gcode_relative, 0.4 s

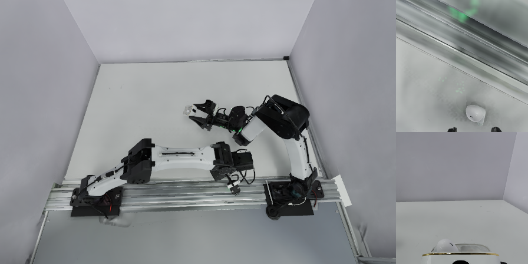R 306 0 155, 32 94 11, 94 -33 10, 54. L 89 -111 47, 24 -10 -97, -40 90 -19, 27. Camera -197 -12 876, 49 0 -87, -3 -100 -2

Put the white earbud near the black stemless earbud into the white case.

T1 G91 G1 X0.0 Y0.0 Z0.0 A0.0 B0.0 C0.0 S43.6
T2 G91 G1 X1.8 Y-0.7 Z-9.7 A0.1 B0.1 C0.0 S27.6
